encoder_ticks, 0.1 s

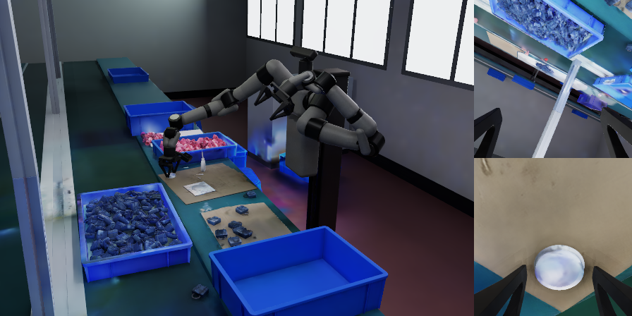R joints -43 28 -30 -52 -55 -46 -69, 535 -262 21, 0 0 -100, 65 76 0, 60. L joints 46 69 127 -142 27 -38 -86, 278 254 426, 79 0 -61, -31 86 -41, 89. Camera 898 1707 817, -31 -89 -34, -94 33 0
1560,2364,1709,1456,1428,1530,1259,60,2566,2836,3497,430,2352,1613,1074,89

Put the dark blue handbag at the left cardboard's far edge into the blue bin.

1560,2367,1707,1453,1431,1531,1258,61,2566,2836,3497,430,2352,1613,1074,89
